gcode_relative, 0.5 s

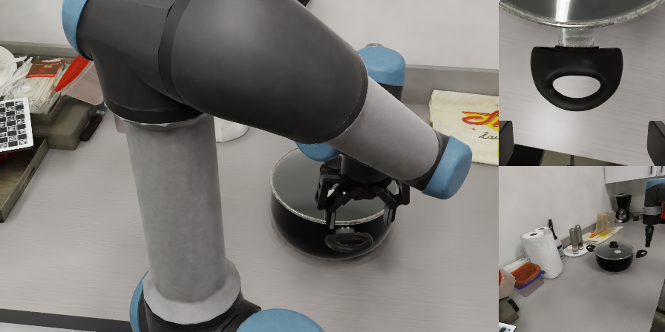R 385 -92 170, 0 0 -100, 21 -98 0, 85. Camera -498 -22 940, 79 10 -60, 12 -99 0

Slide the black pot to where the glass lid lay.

G91 G1 X-1.9 Y0.9 Z-26.3 A-0.1 B-0.1 C-0.4 S85.0
